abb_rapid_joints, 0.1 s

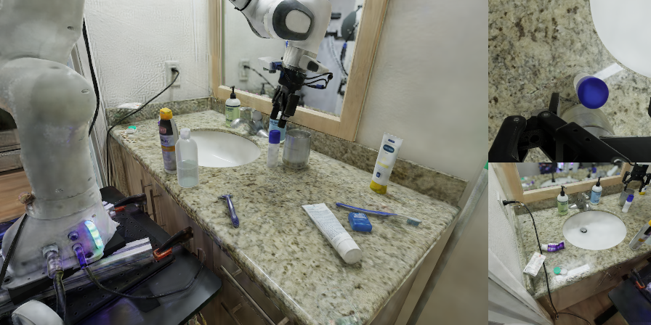R joints 7 19 -26 -105 14 108 13, 548 -133 144, -21 17 -96, 62 78 0, 88. Camera -99 -579 382, 67 60 -44, 67 -74 3
MoveAbsJ [7.4,19.3,-25.9,-104.5,13.9,107.7,13.0], vmax, fine, tool0;
g_MoveTo 87.5;

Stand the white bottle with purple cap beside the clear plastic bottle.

MoveAbsJ [7.0,21.2,-25.4,-107.7,15.1,112.8,11.7], vmax, fine, tool0;
g_MoveTo 88.2;
